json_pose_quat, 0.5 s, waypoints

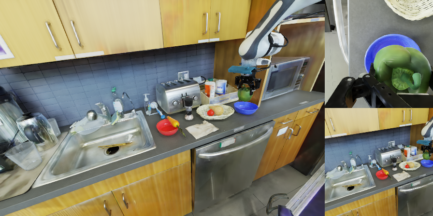R 490 -222 148, -1 -3 -100, 99 -10 -1, 73. Camera 77 559 451, 82 -38 -43, -46 -88 -12
{"arm": {"position": [0.490, -0.222, 0.148], "rotation": [0.008, 0.742, 0.670, -0.015], "gripper": 0.073}}

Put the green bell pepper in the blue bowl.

{"arm": {"position": [0.497, -0.277, 0.104], "rotation": [0.004, 0.745, 0.667, -0.003], "gripper": 0.033}}
